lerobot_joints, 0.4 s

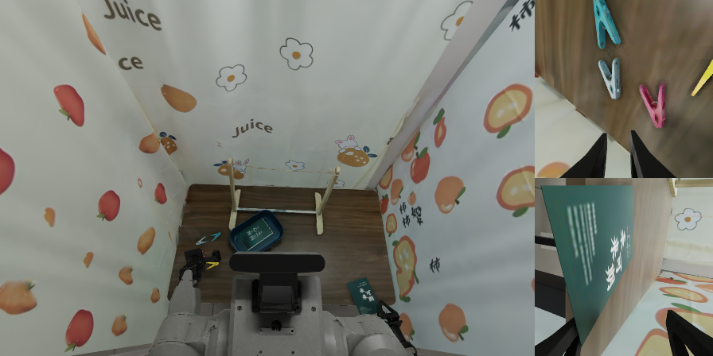R joints 59 3 -39 110 89 46 -21, 121 -445 43, 90 19 -40, 39 10 92, 63. L joints -40 15 9 -133 -74 19 58, 317 336 93, 56 15 -82, -79 -22 -58, 18. Camera 45 13 1304, 47 2 -88, 2 -100 -1
{"right_j1.pos": 58.8, "right_j2.pos": 3.4, "right_j3.pos": -38.9, "right_j4.pos": 109.6, "right_j5.pos": 89.4, "right_j6.pos": 46.0, "right_j7.pos": -20.6, "right_grip.pos": 70, "left_j1.pos": -40.1, "left_j2.pos": 14.7, "left_j3.pos": 9.0, "left_j4.pos": -132.9, "left_j5.pos": -74.2, "left_j6.pos": 18.6, "left_j7.pos": 58.0, "left_grip.pos": 21}

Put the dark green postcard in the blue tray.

{"right_j1.pos": 58.8, "right_j2.pos": 3.4, "right_j3.pos": -38.9, "right_j4.pos": 109.5, "right_j5.pos": 89.3, "right_j6.pos": 46.0, "right_j7.pos": -20.4, "right_grip.pos": 23, "left_j1.pos": -40.1, "left_j2.pos": 14.7, "left_j3.pos": 9.0, "left_j4.pos": -132.9, "left_j5.pos": -74.2, "left_j6.pos": 18.6, "left_j7.pos": 58.0, "left_grip.pos": 21}
